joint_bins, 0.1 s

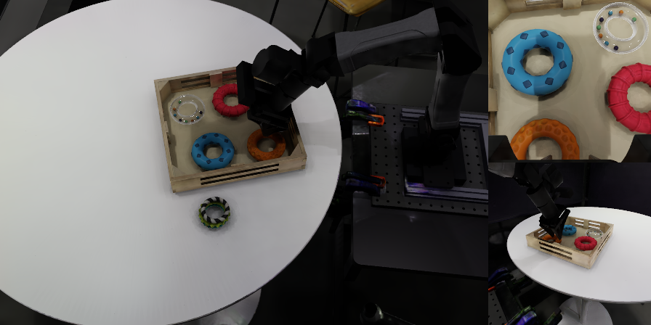R joints 5 100 78 -35 0 -4, 411 31 47, 54 5 -84, 15 -99 4, 40. Camera 402 740 1071, 4 -51 -86, -100 -9 0

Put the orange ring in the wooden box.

128 110 120 128 128 128 163
